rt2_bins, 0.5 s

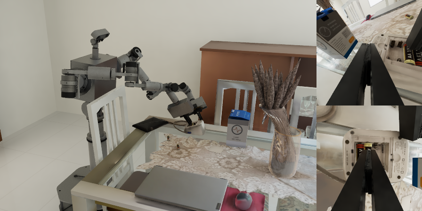R 560 84 67, 43 34 -84, 89 1 46, 0. L 618 133 87, 50 -82 -29, -83 -36 -43, 0. Camera 982 -1680 836, -32 88 -34, 94 34 0

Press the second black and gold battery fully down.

0 130 128 124 128 128 128 255 128 128 128 128 128 128 255
